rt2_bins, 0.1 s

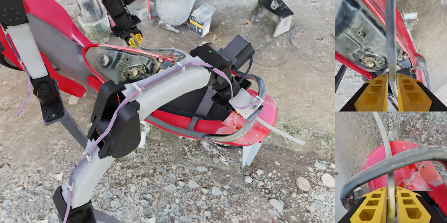R 565 -195 757, 53 -30 -79, -85 -15 -51, 11. L 388 237 740, 30 -14 -94, 95 10 29, 11. Camera 202 -413 1292, 24 48 -85, 90 -45 0

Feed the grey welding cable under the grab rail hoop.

0 128 128 128 128 128 127 255 128 128 128 127 128 127 255
